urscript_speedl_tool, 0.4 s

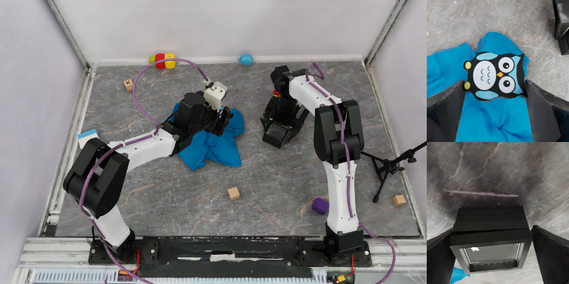R 198 935 568, 6 100 3, 86 -3 -51, 84. L -11 826 567, 53 45 71, 79 2 -61, 66. Camera 953, -3 87 49, 100 3 0

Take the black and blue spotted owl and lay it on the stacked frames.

speedl(in_tool([0.006, -0.002, -0.131, 0.01, 0.00, 0.03]), a=5) # right
rq_move(0) # right
speedl(in_tool([-0.052, 0.250, 0.052, -0.14, 0.00, 0.08]), a=5) # left
rq_move(97) # left
